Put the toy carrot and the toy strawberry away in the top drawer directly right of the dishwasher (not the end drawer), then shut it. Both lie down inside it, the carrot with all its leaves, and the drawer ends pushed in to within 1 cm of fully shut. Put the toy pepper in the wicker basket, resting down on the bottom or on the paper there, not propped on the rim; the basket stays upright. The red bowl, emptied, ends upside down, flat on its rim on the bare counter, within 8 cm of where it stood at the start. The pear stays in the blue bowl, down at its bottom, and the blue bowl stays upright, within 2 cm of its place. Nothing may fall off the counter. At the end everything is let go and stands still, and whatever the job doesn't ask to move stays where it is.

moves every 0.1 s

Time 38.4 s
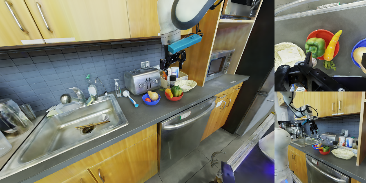C525 R552538382522596518406526478087e626442294

R515504504500502502500
R529508508499504504500
R550514513499507508493
R566516516498509511493
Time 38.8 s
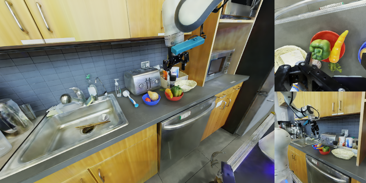C525 R560542385520597515404523483082e627442293

R576517516499510512490
R579517515499510513500
R577517513500510513492
R575518512500509513500
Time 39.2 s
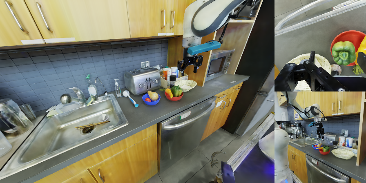C525 R583547392511599511401512495073e633442288

R574518512500509513492
R573518513499509513500
R572518514499510513492
R572519516500510513500
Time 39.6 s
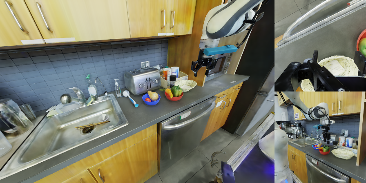C525 R607553397501600508400501507064e637443286

R571519517500510513492
R571520518500510513500
R570521519499510513492
R571522521499510512500
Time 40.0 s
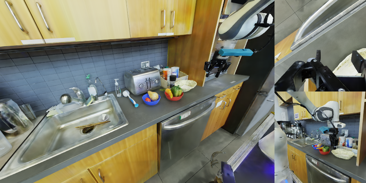C525 R629559400489599507403488519055e640443289

R571523524499510511493
R573522527499510511500
R574522530498510510493
R576522531498509510500
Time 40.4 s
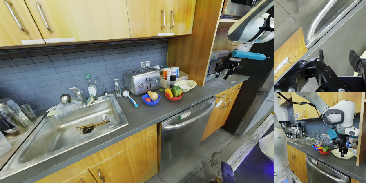C525 R650565405477597509408476530048e642442299

R577524530497509510492
R577526529497509510495
R576531528496510511491
R575536526496510511495
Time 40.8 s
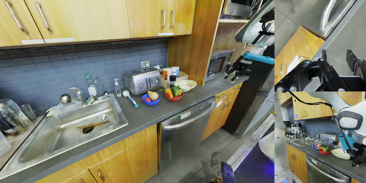C525 R671571411467594511416466542038e642445318

R569542524498511512493
R563546521500512512500
R551544518505514511500
R541540515510516510500
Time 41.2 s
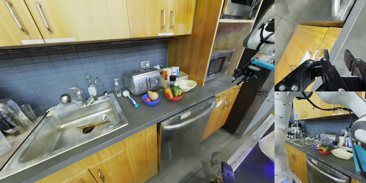C525 R689584414458589518429456554033e646453338

R531535513514517510500
R525531511516518510500
R523530509517518509500
R521532506518519508500
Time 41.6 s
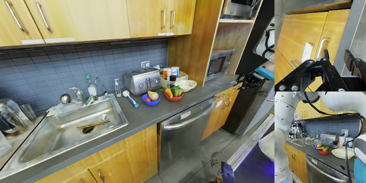C525 R696593416456582536443443559033e651458345

R517534503518519508500
R514536500518519509500
R512536499517518509500
R511536498517518508500
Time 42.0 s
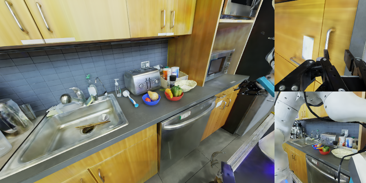C525 R701605416459569560464427558033e660466350

R510531499515516507500
R508526500513514506500
R505515501509508503500
R503505503506504501500
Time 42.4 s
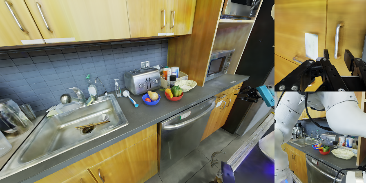C525 R703614415464560572476420555033e666472353

R502498505504502500500
R502494507504501499500
R503494506504501499500
R503494505504501499500
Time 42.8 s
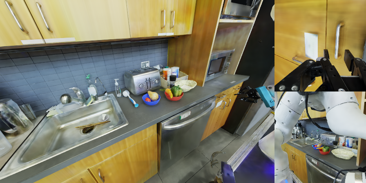C525 R703614415465559573476419554033e667473353

R503495504503501499500
R502496502
R501497501
R500497501
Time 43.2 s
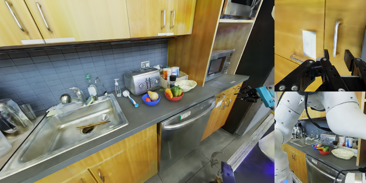C525 R703613416466558574476418552033e667473353

R500498500
hold
hold
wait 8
R493505508
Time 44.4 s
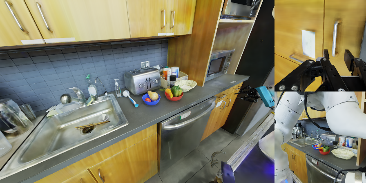C525 R703613416466557574476418552033e667473353

R487510518
R482516527
R480523532
R483527532
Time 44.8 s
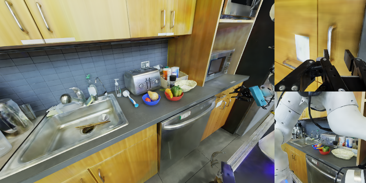C525 R697614423465555576478417550033e666474354

R487530531497499498500
R492530527497499498500
R496529524498499498500
R500525519
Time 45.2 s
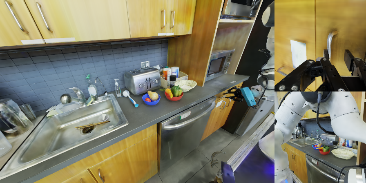C525 R693619430465555575478417551033e665477358

R501523516
R503519511498500498500
R504516508497500498500
R504513506497499498500
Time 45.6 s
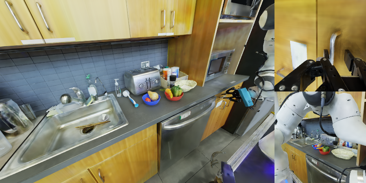C525 R692621432465555576478417551033e665480360

R504512506498499498500
R503511505498499498500
R503512505498499498500
R502511504498499499468
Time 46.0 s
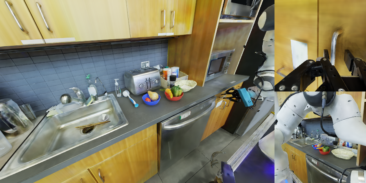C525 R693622433465556575477417551032e665481360

R501508503498500499468
R502505501499500500470
R502501500499501500479
R502498499500501500488
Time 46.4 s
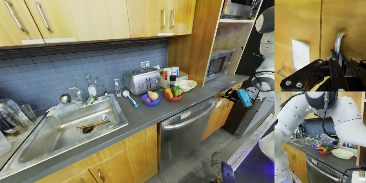C525 R692624433465557574475418551009e665482361

R503498498499501500492
R503498498499501500492
R503498498499501500492
R503498498
R503498498
R503498498
R503498498
R505498492
R508498486
R514498474
R520498461
R526498448
R530498439497501499492
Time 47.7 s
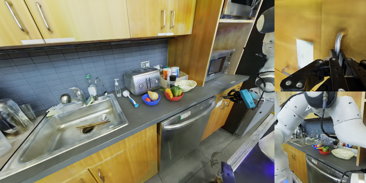C525 R695624428464557574476418552009e666482361

R530498438496501498492
R531498437495501497492
R530498438495501496492
R529498441495501496492
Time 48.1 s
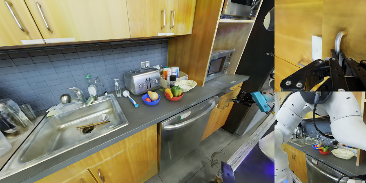C525 R701624414465560572475420555009e669480357

R529498441495501496492
R529498441495501496492
R528498442495501497492
R529498442495501496492
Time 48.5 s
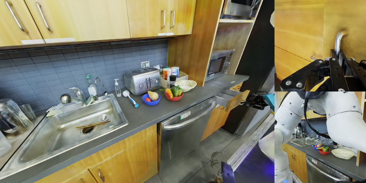C525 R707624401466564569474423558009e672478354

R529498441495501496492
R528498443495501496492
R528498443495501497492
R526497446495501497492
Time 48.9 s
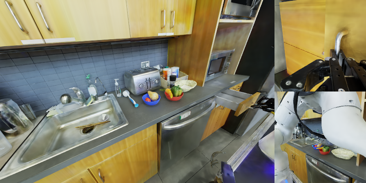C525 R714625388468568566472427562009e674477351

R524497451496500497492
R521497457496500497492
R515497469498500498492
R513497474498501498492
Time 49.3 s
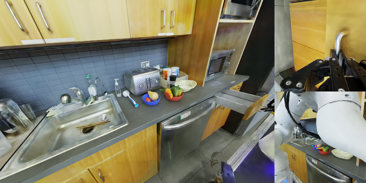C525 R718625379469571564471429564009e677477349

R512497477
R511497478
R512497477498500498492
R512497477
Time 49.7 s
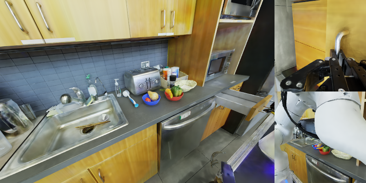C525 R719625376469572563471430565009e677476349

R512497477
R511497478
R511497478
R510497481
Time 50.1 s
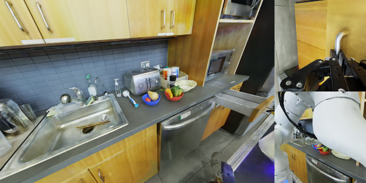C525 R721625373470572562470431566009e678476348

R508497484
R507497487
R506497488
R506497489
R506497489
R506497489
R506497489
R504497494
R501497500
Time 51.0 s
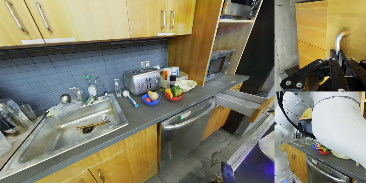C525 R721625372470573562470431566009e678476347

R501497500500500499516
R501497500500500499516
R501497499500500499515
R498497500500500500507
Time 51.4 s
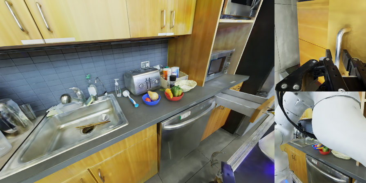C525 R723625372471573561469432567025e678476348

R496497500
R495497500
R495496500
R496496499
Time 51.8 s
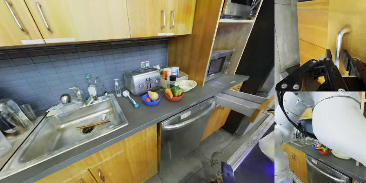C525 R722625372471573561469432567024e678476348

R496496499
R497496498
R497496498
R502488491497500499500
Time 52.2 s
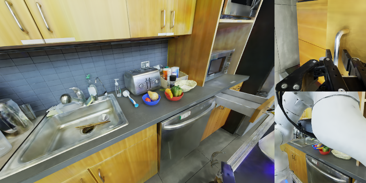C525 R722624372471574561469432567024e677475347

R506481484494500497500
R502463483490500495500
R496447485487501494500
R479434497485501494500
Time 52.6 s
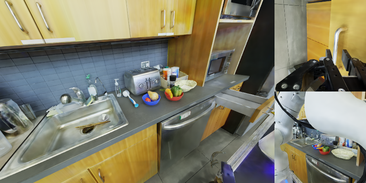C525 R724618367474580555466440572024e674469343

R465427509486501494500
R447432520489497495500
R435440524492493497500
R426453525495489499507
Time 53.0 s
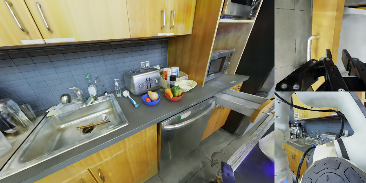C525 R711598372478589539457455578025e654450327

R424463524497486500507
R424470524497485500510
R425474525497485500500
R425475526497485500508
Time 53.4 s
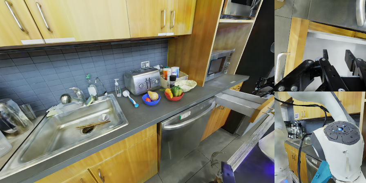C525 R689588380472591532444458571036e646444309

R426476526496485500505
R427477526496484500508
R428478525495484500500
R428479525495484501507
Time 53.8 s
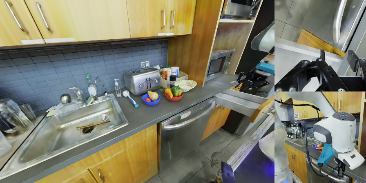C525 R668580390469592524431461560044e643442299

R428480524493484502500
R427481523493484502508
R428480523492484502500
R428480523492484502508
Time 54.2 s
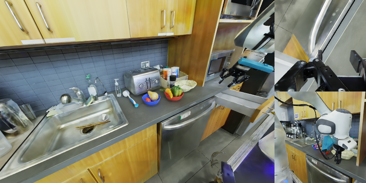C525 R646573397466593516421462548053e640442297

R428481522491483501500
R426483518491483501507
R425485515490483500500
R424488510491486496500
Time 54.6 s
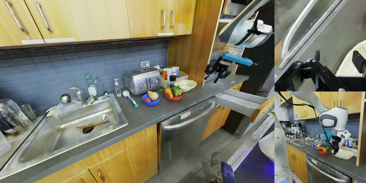C525 R623566402465593507413464534060e637442297

R424491507493489492500
R423494502494491489500
R422495498495492488500
R423496495496493487500
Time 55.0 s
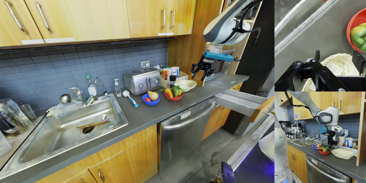C525 R600561402475597502406475524060e634442298

R423497493497493487500
R423498491497494487500
R422499491497494488500
R424500491496494488500
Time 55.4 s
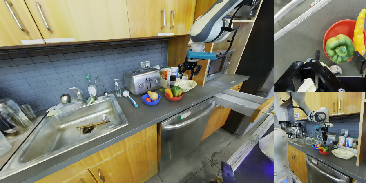C525 R577557399487599504402487516060e630442298

R426501491495494488500
R436503493495495489500
R445505495494497490500
R465508498494499493500
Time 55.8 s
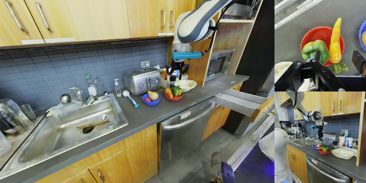C525 R559554396496600506400496509060e626442302

R481510500493500495500
R492511501493501496500
R496510501494502497500
R497510500494502497500
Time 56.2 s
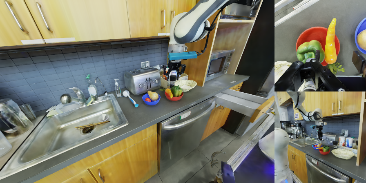C525 R556555396498600505400497508060e624442305

R497509499494502497500
R497509500495501498500
R497507501496501499500
R498505501
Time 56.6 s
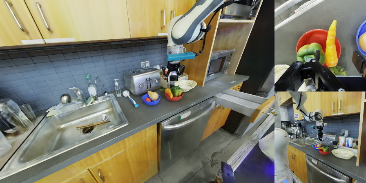C525 R555557396500600500400500510060e623443309

hold
hold
R501498498
R501497498
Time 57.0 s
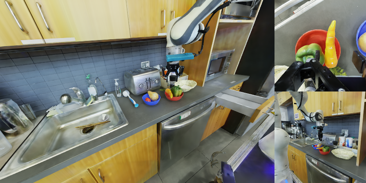C525 R555558396500600499400500510060e622443310

R502498498
R502498498
R502498498
R502498498
R502498498
R502500498
R502501498
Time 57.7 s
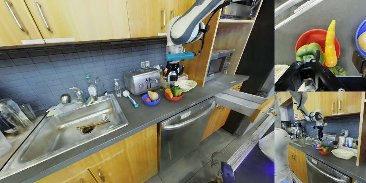C525 R555557396500600500400500510060e622443310

R502502498
R502502498
hold
hold
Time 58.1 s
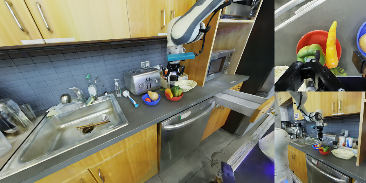C525 R556557396500600499400500510060e622443309

hold
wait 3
R499514501501500500494
R499528502501500500494
R499542502500500500488
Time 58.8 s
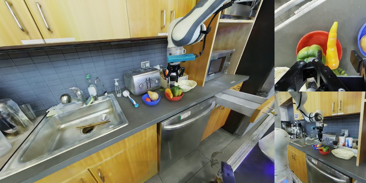C525 R556560395500600500401500510053e622443310

R498551502500500500493
R497541503500499499495
R496539504
R495536505
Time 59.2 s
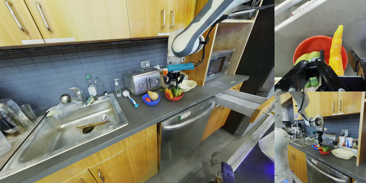C525 R557572395500600500400500510047e620444315

R495535505
R495535504
R496530504
R496524504
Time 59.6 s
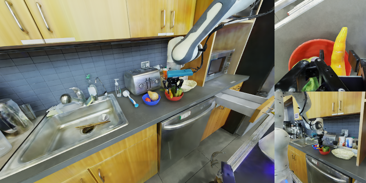C525 R556580395500600500400500509047e618446320

R496516504
R496510504
R497506504
R497505504
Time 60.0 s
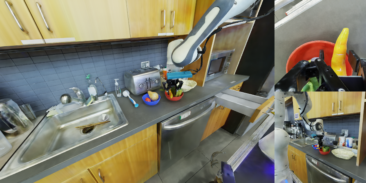C525 R556582395500600500400500509047e617447322

R497504504
R497504503
R497502503500500500460
R497500503500500500460
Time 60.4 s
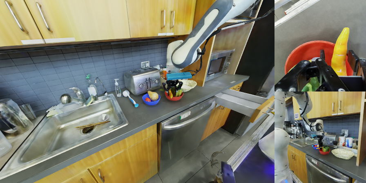C525 R556584396500600500400500509040e616447323

R498499502500500500460
R499499501500500500464
R500499500499500500474
R500500499499500500479
